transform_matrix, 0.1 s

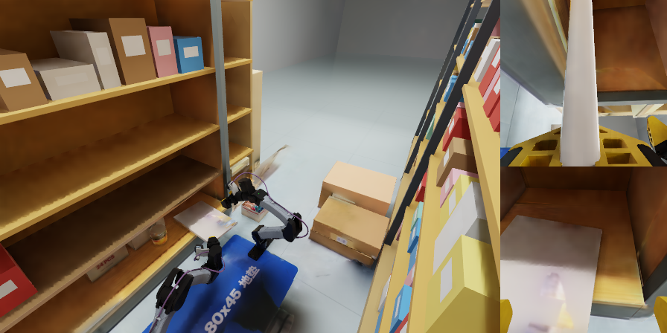R 246 -386 163, 90 13 -42, 14 -99 0, 93. L 196 -186 21, 79 -61 -5, 0 -8 100, 10. Camera -503 427 1073, 49 -69 -53, -82 -58 0
right matrix: 0.414 0.145 0.899 0.246 0.059 -0.989 0.132 -0.386 0.908 -0.002 -0.418 0.163; gripper: 0.093
left matrix: 0.612 0.003 0.791 0.196 0.789 -0.083 -0.609 -0.186 0.064 0.997 -0.053 0.021; gripper: 0.010

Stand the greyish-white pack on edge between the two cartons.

right matrix: 0.415 0.145 0.898 0.246 0.059 -0.989 0.132 -0.386 0.908 -0.002 -0.419 0.162
left matrix: 0.576 -0.016 0.817 0.172 0.807 -0.147 -0.572 -0.180 0.129 0.989 -0.072 0.087; gripper: 0.000
